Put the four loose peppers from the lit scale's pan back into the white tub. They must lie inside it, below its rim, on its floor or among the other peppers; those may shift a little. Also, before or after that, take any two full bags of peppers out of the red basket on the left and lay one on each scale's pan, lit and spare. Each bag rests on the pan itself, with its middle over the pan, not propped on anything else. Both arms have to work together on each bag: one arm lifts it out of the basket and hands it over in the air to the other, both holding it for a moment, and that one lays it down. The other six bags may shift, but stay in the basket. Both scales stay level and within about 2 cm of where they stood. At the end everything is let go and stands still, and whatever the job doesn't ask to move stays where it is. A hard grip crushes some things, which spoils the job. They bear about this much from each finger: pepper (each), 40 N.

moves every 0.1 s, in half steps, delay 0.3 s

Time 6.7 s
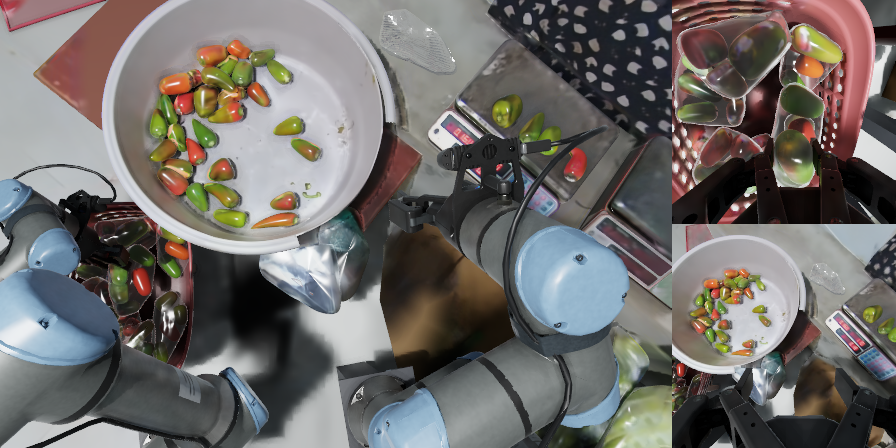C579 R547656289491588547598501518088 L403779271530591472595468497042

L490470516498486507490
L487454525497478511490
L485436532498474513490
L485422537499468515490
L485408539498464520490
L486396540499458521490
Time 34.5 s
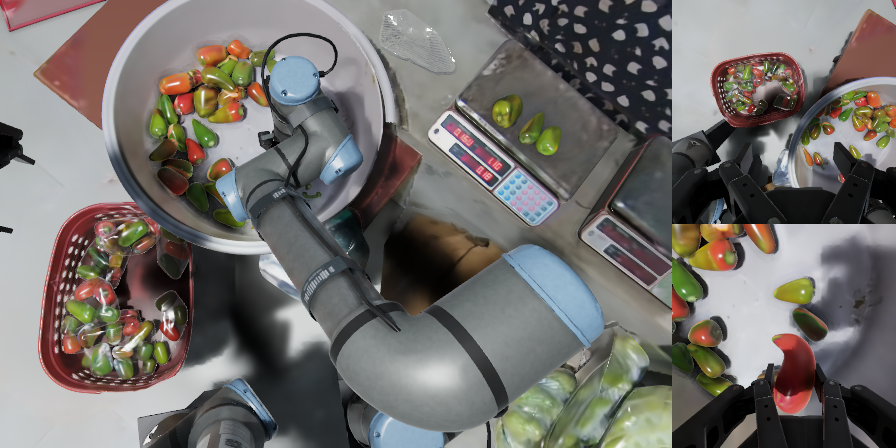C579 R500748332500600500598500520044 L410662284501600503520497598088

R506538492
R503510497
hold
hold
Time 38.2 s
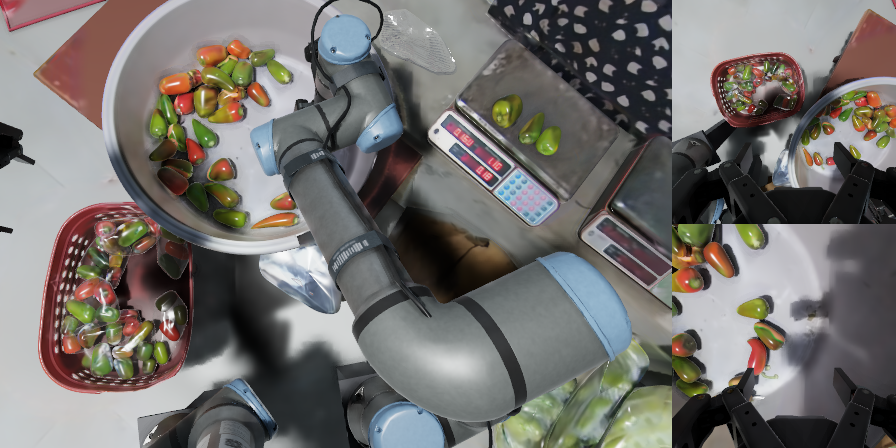C579 R521731345500600500598500518085 L410662284501600503520497598088

R507490502
hold
hold
hold
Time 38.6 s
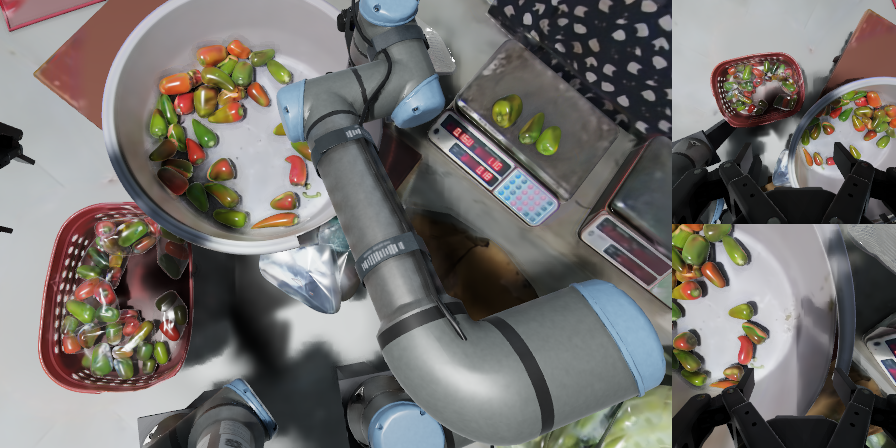C579 R531716348500600500599500517085 L410662284501600503520497598088

hold
R520502508
R578512531500504500500
R659526555499506498500
R739540567499508498500
R787548555500508500500
R812554533500510500500
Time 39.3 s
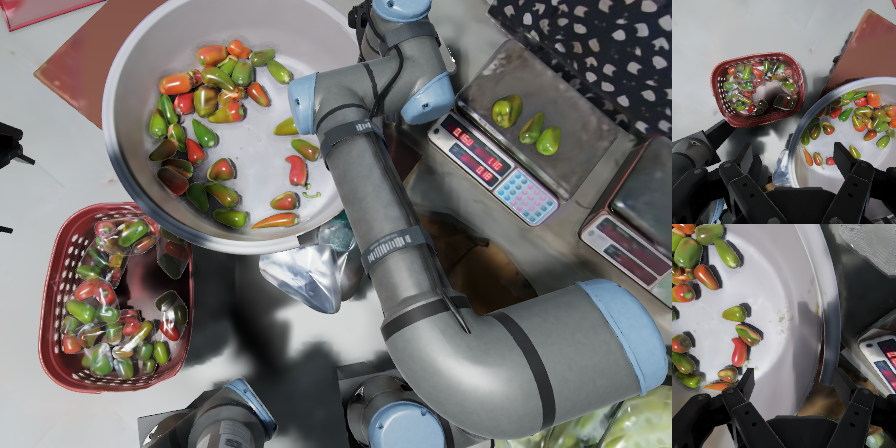C579 R540717351500600500599500515085 L410662284501600503520497598088

R697536511500506500500
R679534494500506500500
R665532484
R668532481500506500500
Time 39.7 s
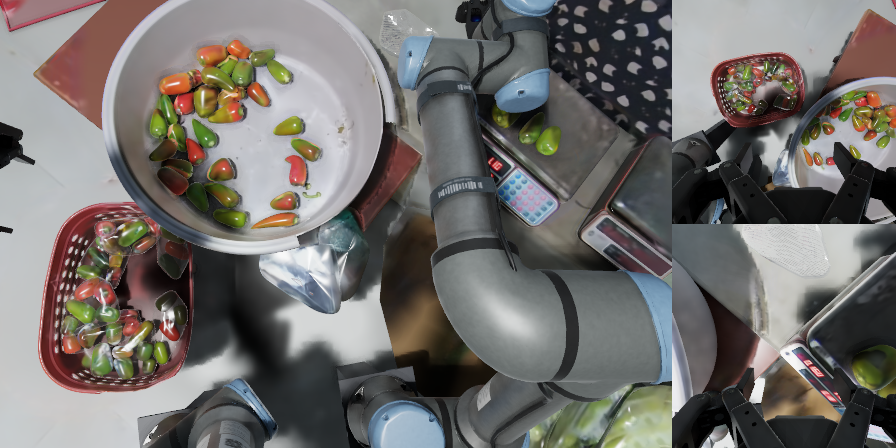C579 R590725360500600500600500510085 L410662284501600503520497598088

R573516491
R516506499
hold
hold
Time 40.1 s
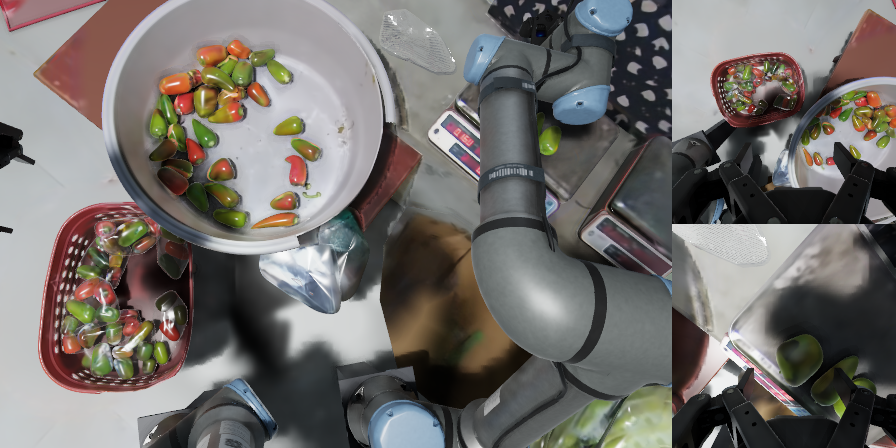C579 R618730358500600500600500507085 L410662284501600503520497598088

hold
R500512500
R500522500500498500500
R500530500
R499530498498496501500
R501530497
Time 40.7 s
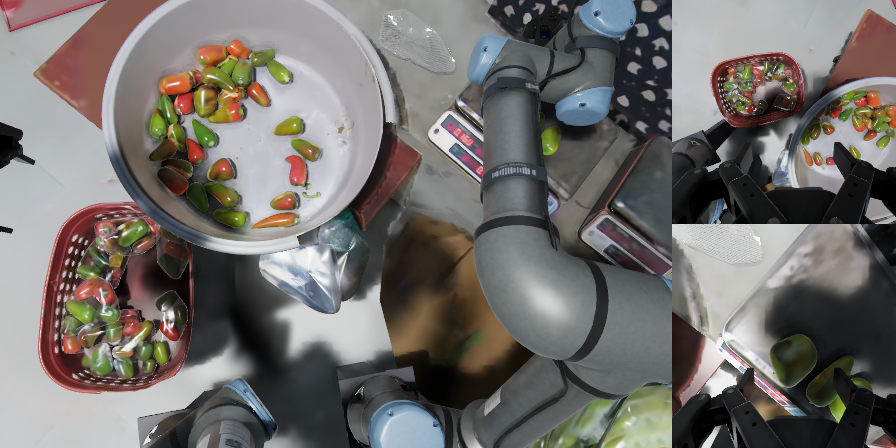C579 R619731358500600500600500507085 L410662284501600503520497598088

R501530497
R502530499500498500500
R502530499
R502526499
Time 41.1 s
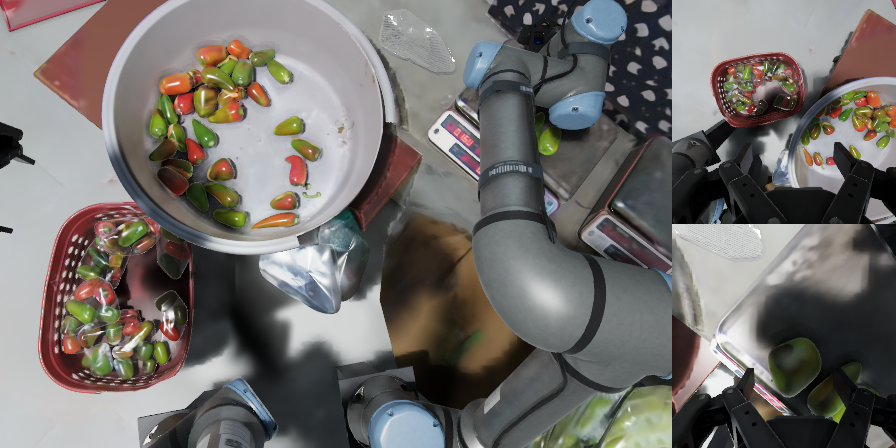C579 R619737358500600500600500509085 L410662284501600503520497598088

R501522497
R501512497500500500460
R501506497500500500460
R502502499500500500460
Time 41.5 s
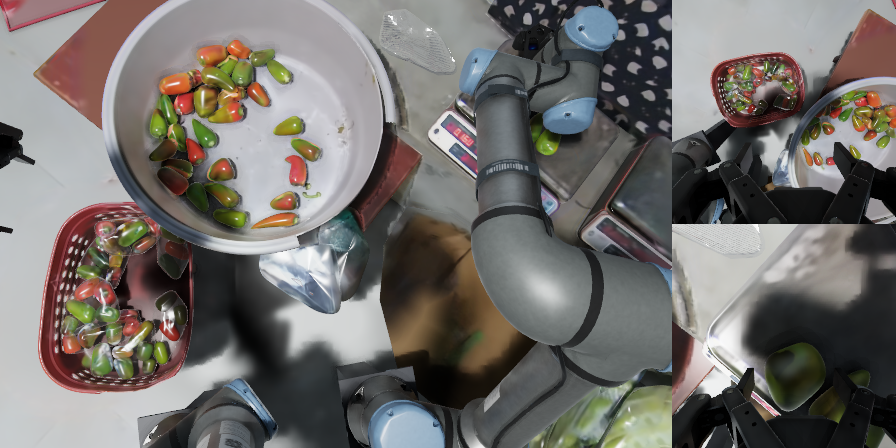C579 R619741358500600500600500509085 L410662284501600503520497598088

R502502499500500500460
R502502499500500500460
R500502500500500500460
R500502500500500500460
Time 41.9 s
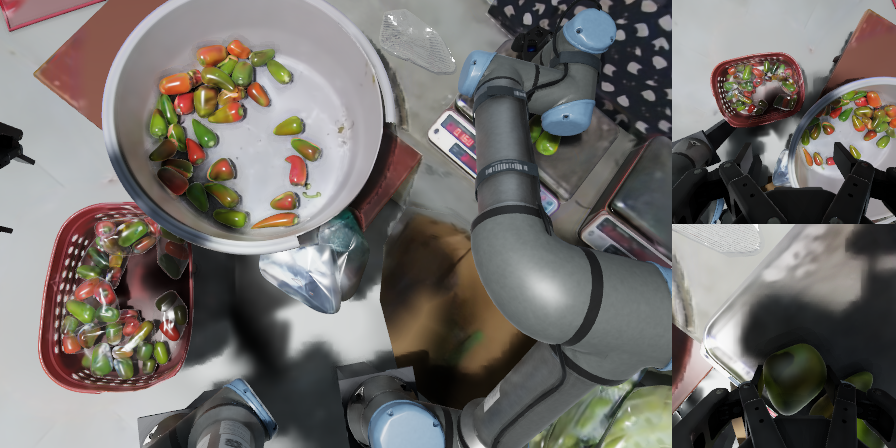C579 R619742358500600500600500510065 L410662284501600503520497598088

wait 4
R499488498
R499476498
R499478498
R501472504
R501470502
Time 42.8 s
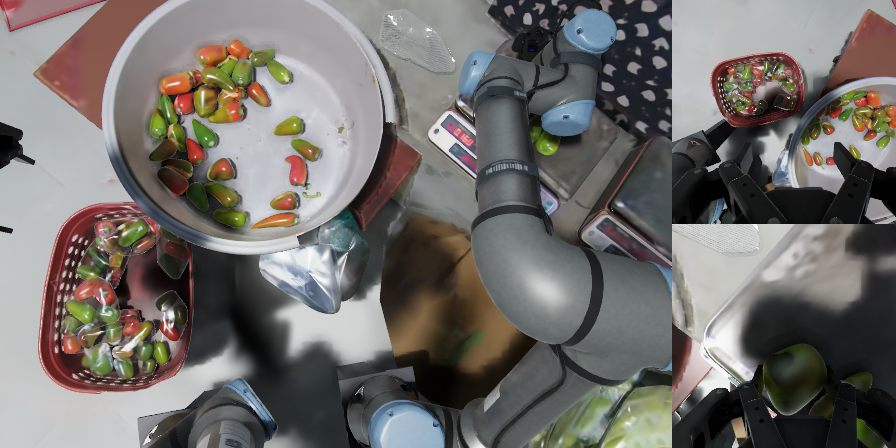C579 R619742357500600500600500510065 L410662284501600503520497598088

R501472502
R500472500
R501468502
R501472502
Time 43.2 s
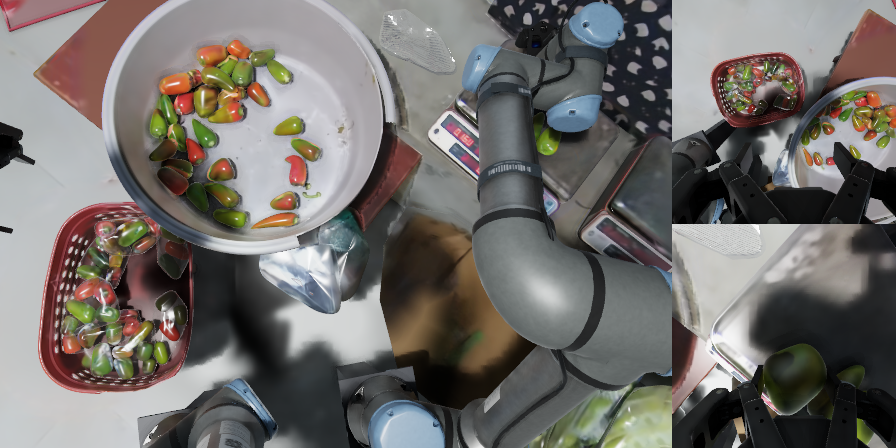C579 R619738357500600500600500510065 L410662284501600503520497598088

R501472502
R500470500
R501472502
R501472502
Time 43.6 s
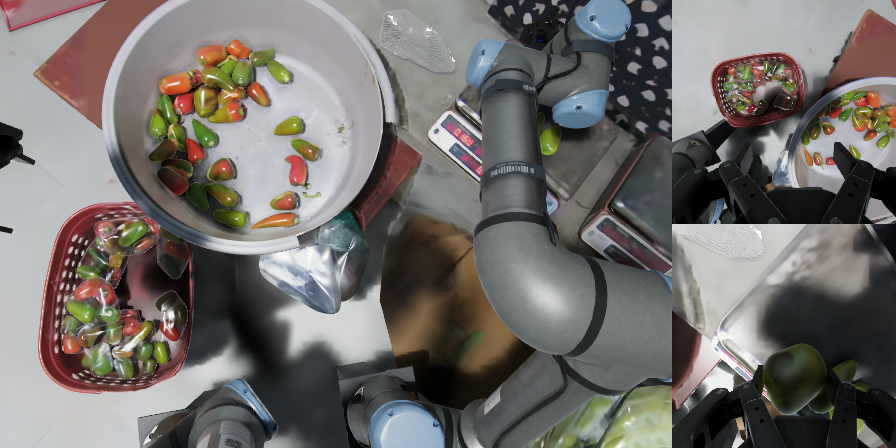C579 R619734357500600500600500510065 L410662284501600503520497598088

R501468502
R500472500
R500484500
R500494500
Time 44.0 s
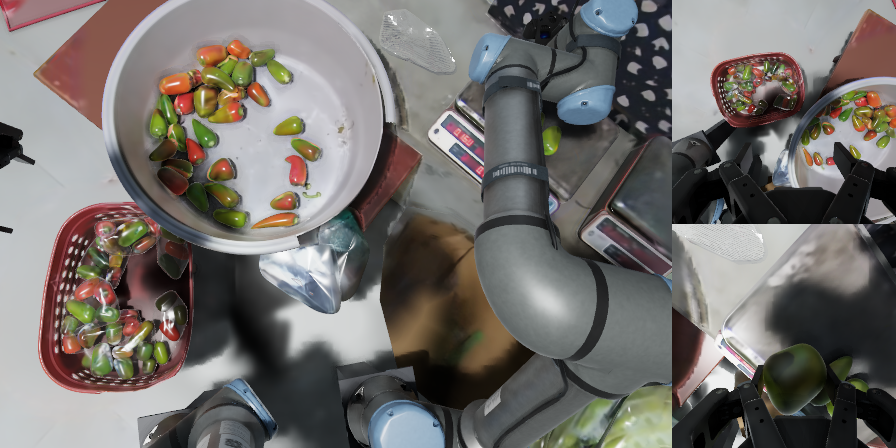C579 R619730358500600500600500510065 L410662284501600503520497598088

R500494500
R500496500
hold
hold
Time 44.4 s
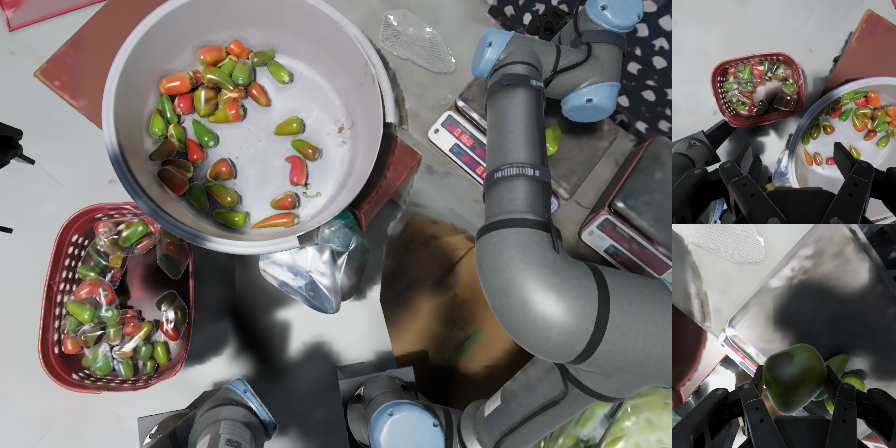C579 R619727358500600500600500510065 L410662284501600503520497598088

hold
R479496507
R423484521500494500490
R342470537500488500490
R263458542500480500490
R210448532500478500490
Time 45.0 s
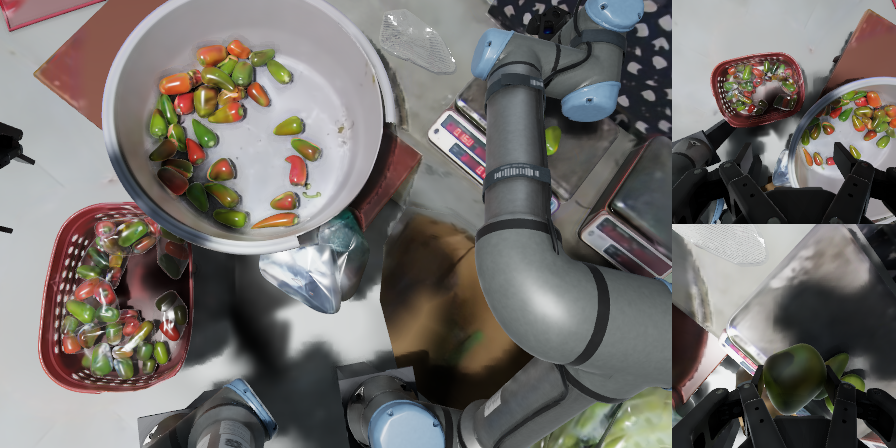C579 R617727358500600500600500510065 L410662284501600503520497598088

R301464515500484500490
R286462496500484500490
R252458474500480500490
R281464475500482500490
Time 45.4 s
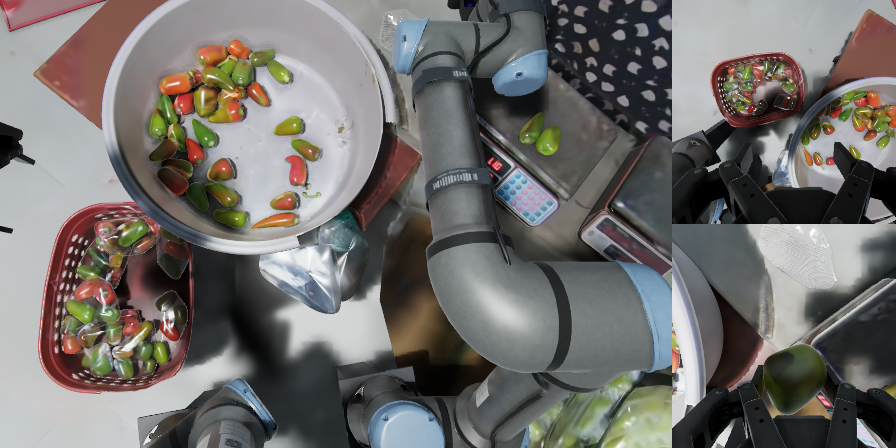C579 R576719365500600500598500521065 L410662284501600503520497598088

R298466457500484500490
R292464438500482500490
R244454413500478500490
R314466422500482500490
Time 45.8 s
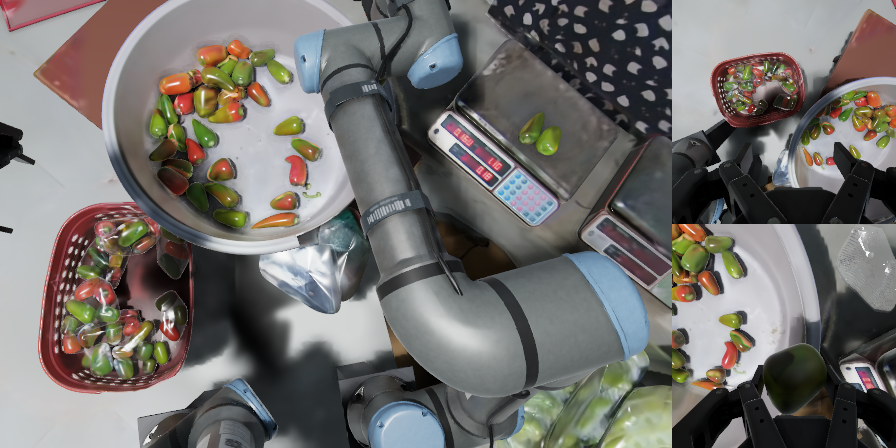C579 R537712361500600500595500531065 L410662284501600503520497598088

R383480446500490500490
R450492474
R487498494
hold
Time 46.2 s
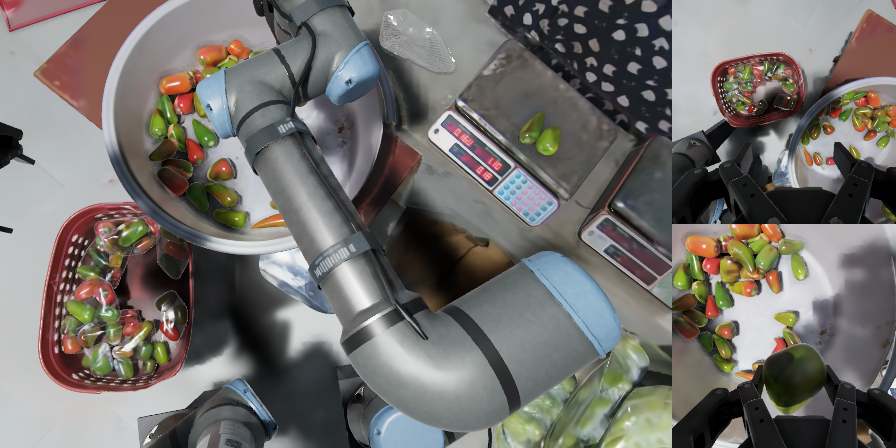C579 R499705348500600500591500542065 L410662284501600503520497598088

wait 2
R494516502
R483558506
R468616506499498498490
R459668503
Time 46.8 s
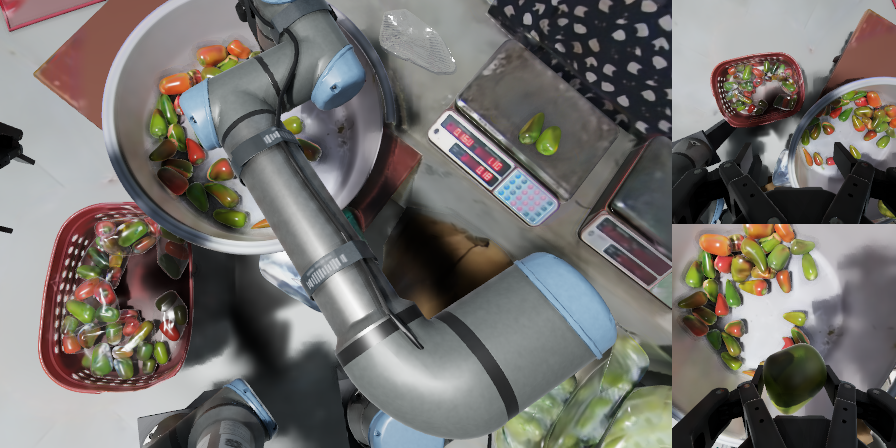C579 R496704346500600500590500543065 L410662284501600503520497598088

R456698493497496499490
R462710479498496501490
R470704466
R480680458500496500490
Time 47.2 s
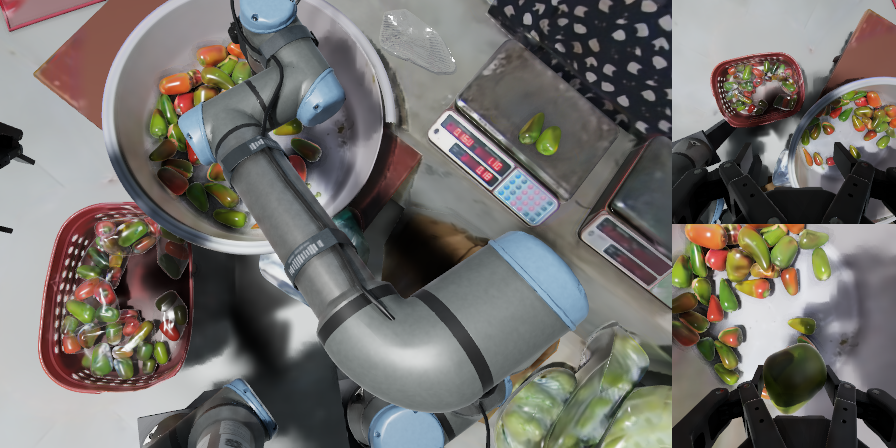C579 R490726347500600500590499544065 L410662284501600503520497598088

R489640461
R496590470
R499540485
R499512496
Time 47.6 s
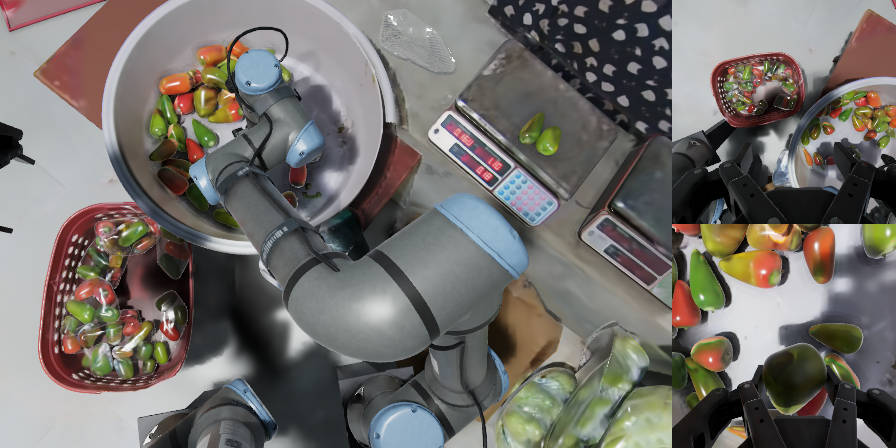C579 R485761341500600500589500546065 L410662284501600503520497598088

hold
hold
hold
hold
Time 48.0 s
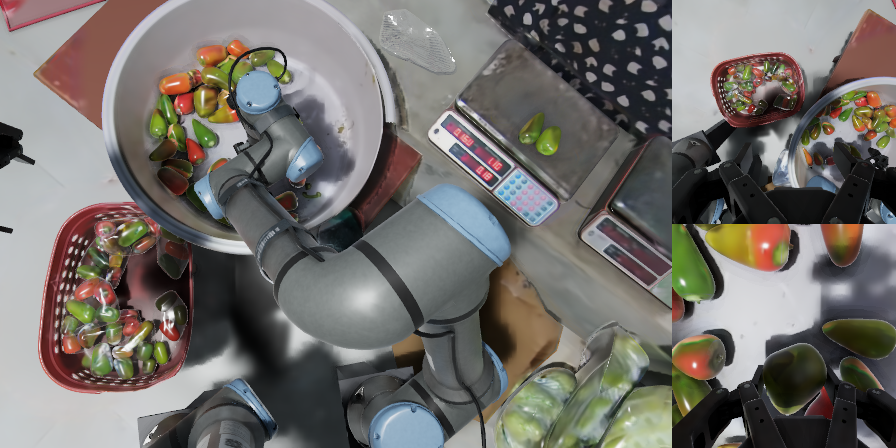C579 R485769339500600500589500547065 L410662284501600503520497598088

hold
R500506500
R500510500
R500512500
R500510500
R501506497500500500518
R501502497500500500518
R500500500500500500518
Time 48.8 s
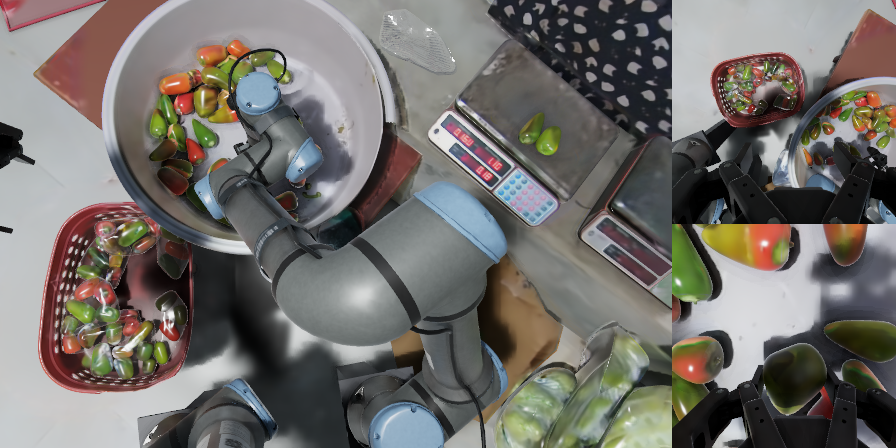C579 R484771339500600500589500547065 L410662284501600503520497598088

R500498500500500500516
R500486500
R502476499
R500478500
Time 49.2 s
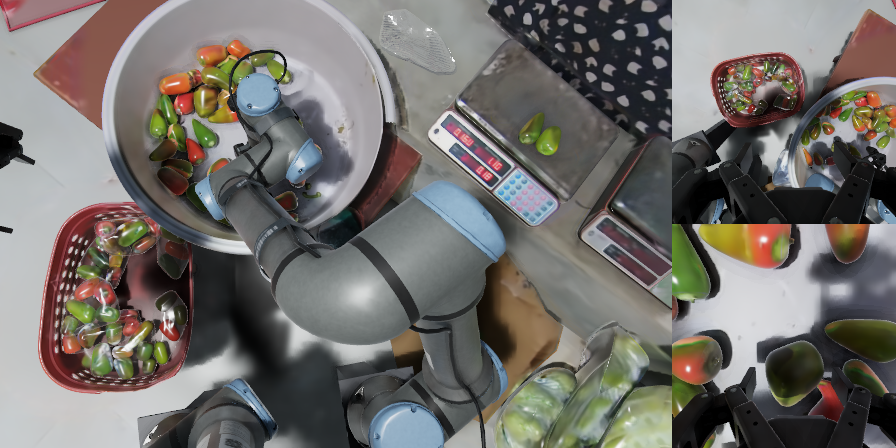C579 R485771339500600500589500547083 L410662284501600503520497598088

R499476503
R498472501
R499474503
R500476500501500502505
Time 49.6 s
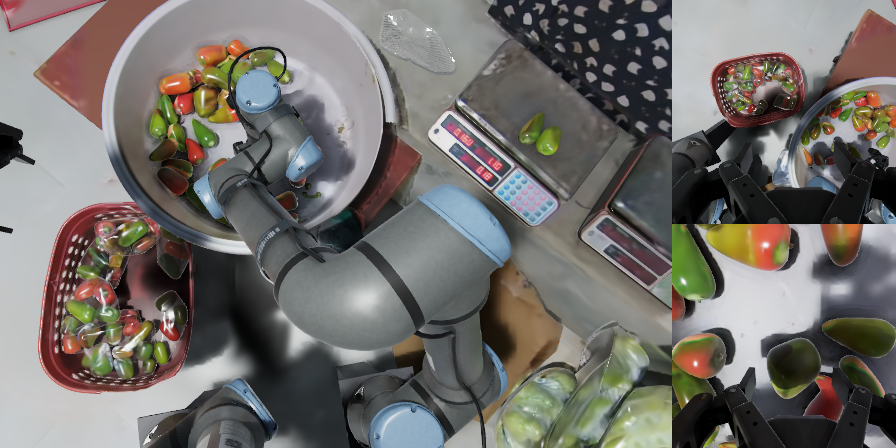C579 R485768338500600500589500547083 L410662284501600503520497598088

R501474502500500500505
R500476500500500500505
R501488502
hold
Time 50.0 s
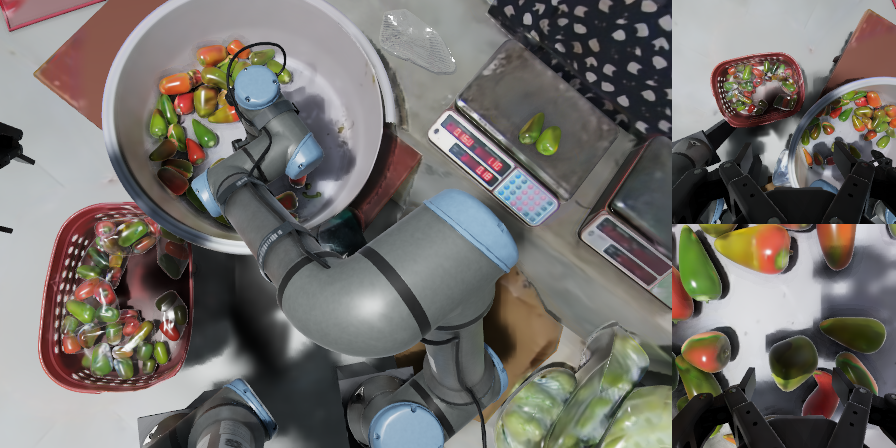C579 R484764338500600500588500547085 L410662284501600503520497598088

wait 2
R515486514500508500500
R557450546500530500500
R618398585500558500500
R678348608501582502500
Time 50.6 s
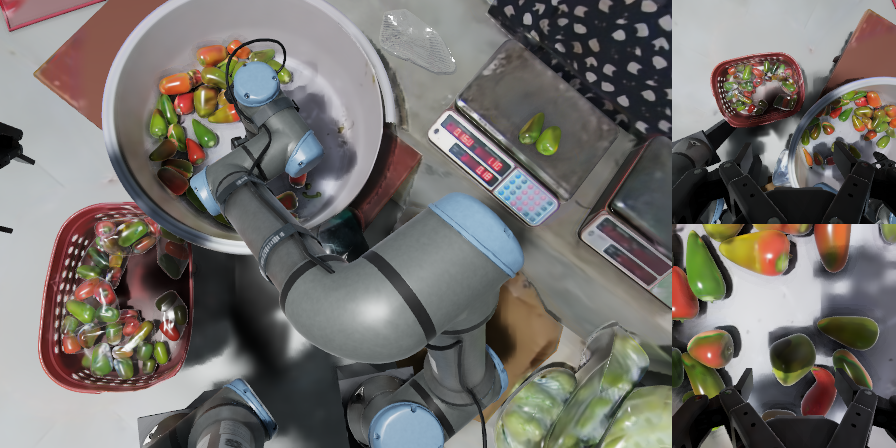C579 R485762339500600500589500546088 L410662284501600503520497598088

R723316604500598500500
R652378560500564500500
R660374540500564500500
R674368523500566500500
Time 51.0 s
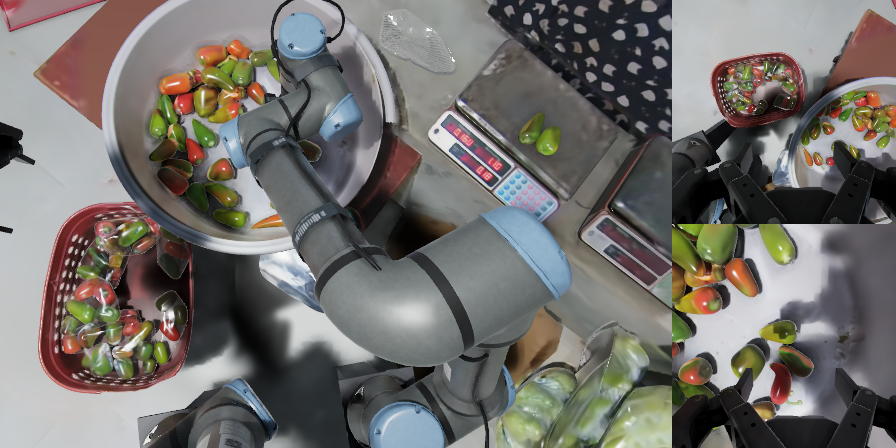C579 R508742354500600499600500509088 L410662284501600503520497598088

R709338520500580500500
R633398501500550500500
R562452497500524500500
R514490498
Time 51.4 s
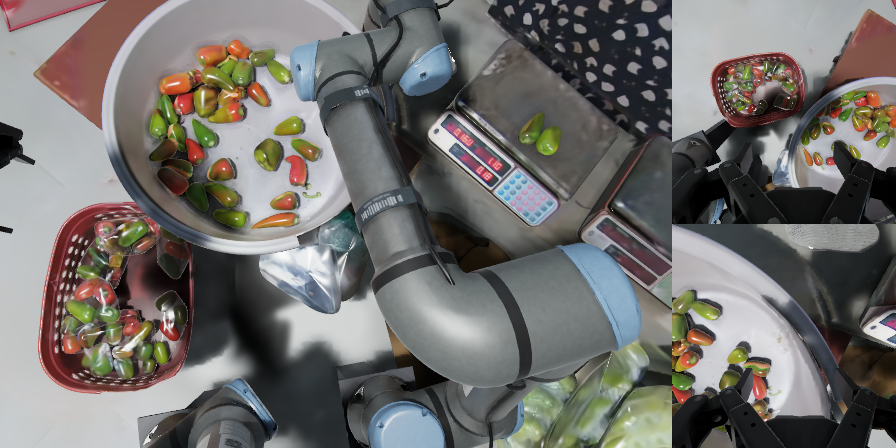C579 R541716362500600499593500464088 L410662284501600503520497598088

hold
hold
hold
R522504503500508500500
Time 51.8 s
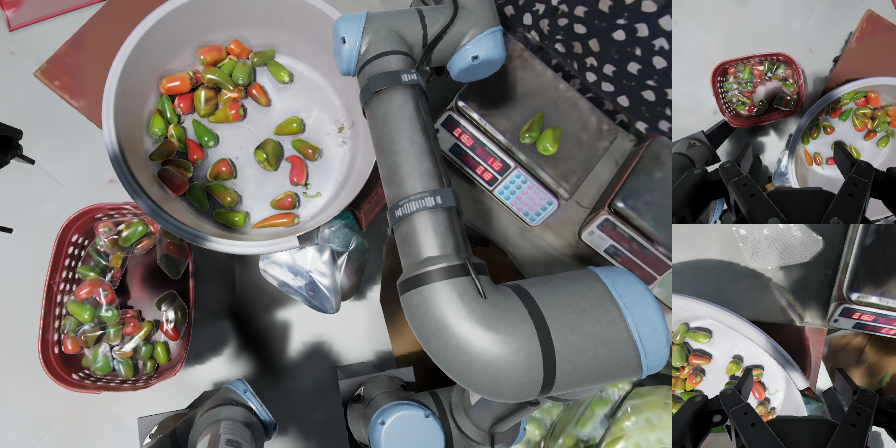C579 R553706361500600499586500449088 L410662284501600503520497598088

R577520504500530500500
R655540504500560500500
R725562492500586500500
R770574470500602500500
R791582443500610500500
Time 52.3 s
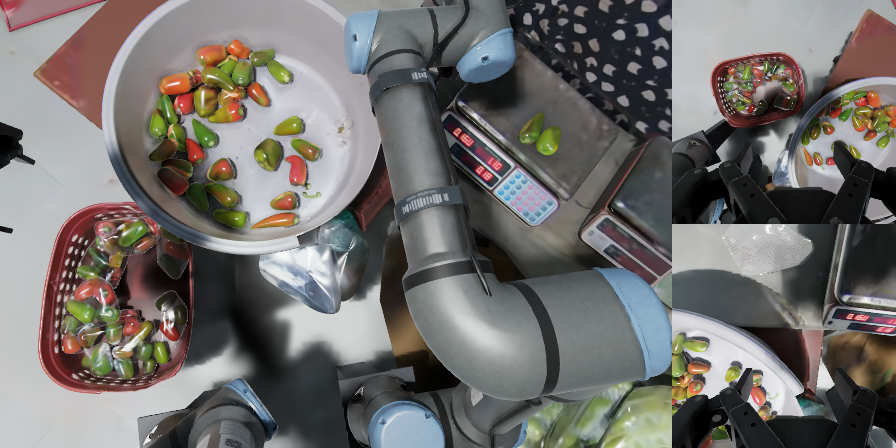C579 R562708362500600500579500439088 L410662284501600503520497598088

R783580420500610500500
R752574407500600500500
R698560412500580500500
R627540437498552501500
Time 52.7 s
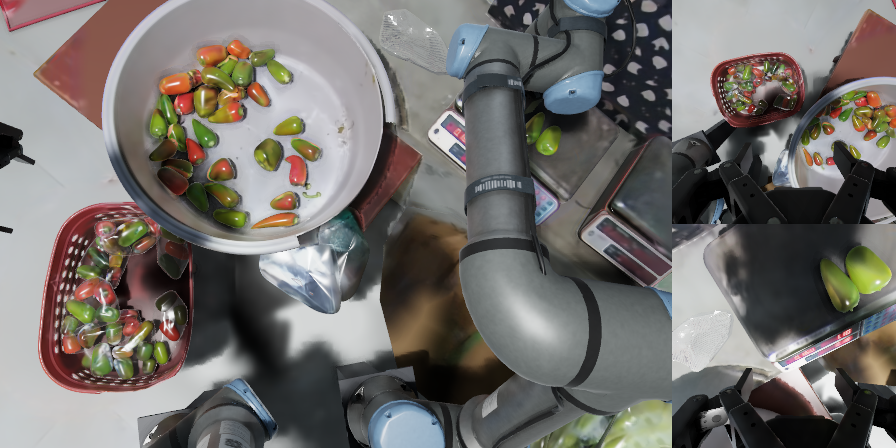C579 R610721356500600500527500404088 L410662284501600503520497598088

R555520469498524501500
R515508493498506501500
R501504497
hold
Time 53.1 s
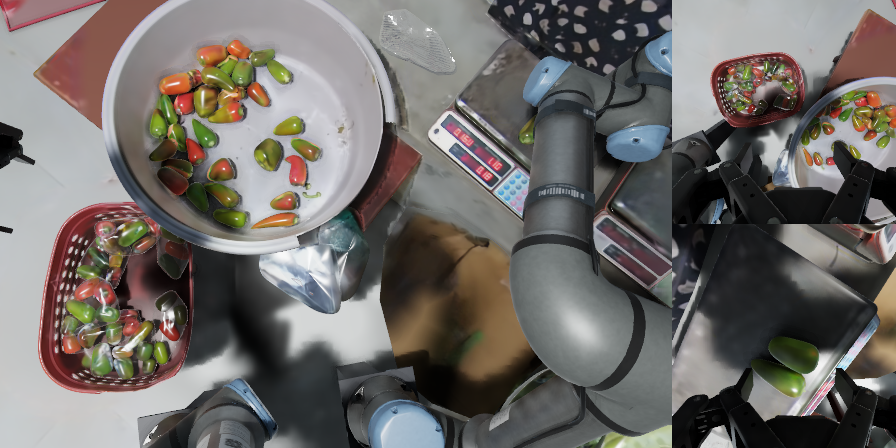C579 R643730342500600500481500402088 L410662284501600503520497598088

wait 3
R500512500
R500524500
R500532500
R500532500
R500532500500502500500
